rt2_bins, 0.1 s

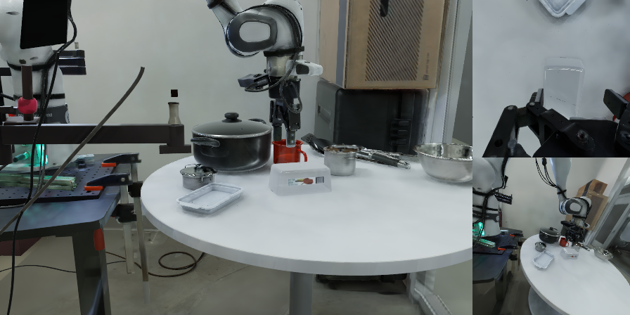R 589 -84 117, 0 -4 -100, -14 99 -4, 82. Camera 341 -1095 346, 12 96 -25, 99 -13 0

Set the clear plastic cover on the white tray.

0 131 128 125 129 128 128 0
